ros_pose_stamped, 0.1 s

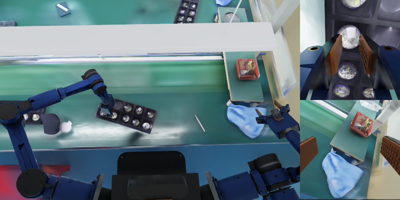R 324 -506 358, 80 3 -60, 30 -89 35, 75. L 412 226 61, 0 -2 -100, 98 -20 0, 23. Camera -14 21 1295, 38 -1 -93, -2 -100 0
right_pose: {position: {x: 0.3245, y: -0.5062, z: 0.3579}, orientation: {x: 0.868, y: 0.220, z: 0.436, w: 0.094}}
right_gripper: {position: 0.0754}
left_pose: {position: {x: 0.4124, y: 0.2255, z: 0.0614}, orientation: {x: 0.776, y: 0.631, z: -0.007, w: 0.006}}
left_gripper: {position: 0.0230}

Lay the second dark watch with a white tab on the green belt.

right_pose: {position: {x: 0.3245, y: -0.5060, z: 0.3581}, orientation: {x: 0.867, y: 0.220, z: 0.436, w: 0.094}}
left_pose: {position: {x: 0.3880, y: 0.1618, z: 0.0621}, orientation: {x: 0.795, y: 0.605, z: -0.040, w: 0.032}}
left_gripper: {position: 0.0248}
